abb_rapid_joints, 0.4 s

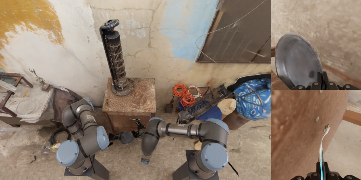R joints -22 -218 -52 56 47 -89, 498 36 -408, 85 31 -42, 22 50 84, 9. L joints -58 -209 -92 16 53 205, 333 221 -497, 14 -62 -77, -16 75 -64, 6. Camera -184 -5 1149, 56 4 -83, 3 -100 -3
T_ROB_R: MoveAbsJ [-21.9,-218.1,-51.7,55.6,47.3,-88.7], vmax, fine, tool0;
T_ROB_R: g_MoveTo 8.7;
T_ROB_L: MoveAbsJ [-57.6,-208.9,-92.1,15.7,52.9,205.4], vmax, fine, tool0;
T_ROB_L: g_MoveTo 6.5;

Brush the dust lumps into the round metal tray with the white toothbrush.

T_ROB_R: MoveAbsJ [-22.4,-218.8,-51.1,57.6,48.5,-94.2], vmax, fine, tool0;
T_ROB_R: g_MoveTo 0.0;
T_ROB_L: MoveAbsJ [-57.9,-208.6,-92.3,15.8,52.8,205.2], vmax, fine, tool0;
T_ROB_L: g_MoveTo 0.0;
